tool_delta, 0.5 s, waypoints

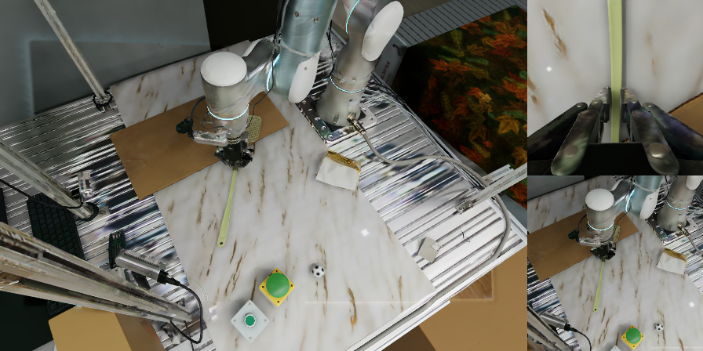R -72 878 490, 0 100 -1, -99 0 14, 10. Camera 895, 2 89 46, 100 -2 0

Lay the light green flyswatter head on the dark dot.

R500500479500500500490
